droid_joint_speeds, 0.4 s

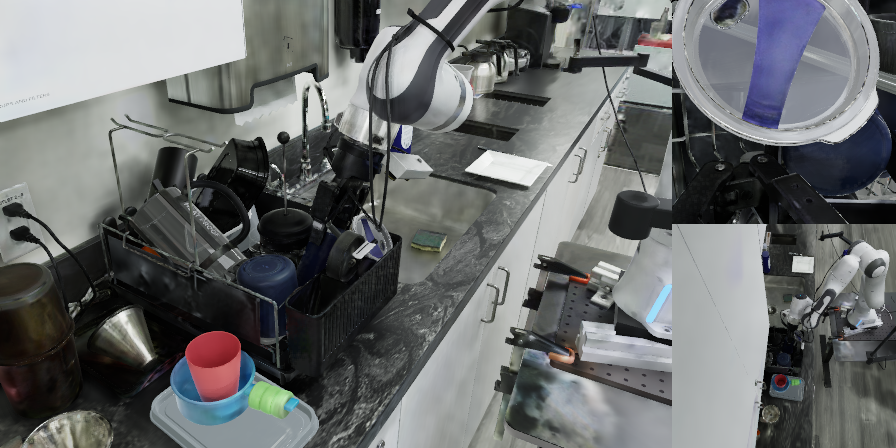R joints 2 12 21 -137 42 164 -13, 522 227 313, 20 35 -91, 4 93 37, 63. Camera 159 918 776, 39 -78 -49, -89 -45 1

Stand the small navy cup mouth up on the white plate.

[0.01, -0.37, -0.04, 0.04, -0.28, -0.35, 0.36, 0.74]
